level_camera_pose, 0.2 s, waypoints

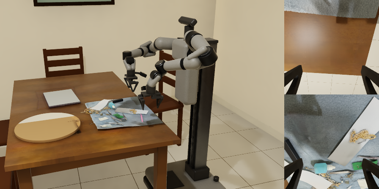R -76 677 1978, 0 100 -1, 33 -1 -95, 89. L 48 675 1631, -2 100 -1, 94 2 35, 89. Camera 819, 0 34 94, 100 0 0
R481669744500600499533499405089 L512669658498600499594502535089

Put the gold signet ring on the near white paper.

R480670743500600499532499405049
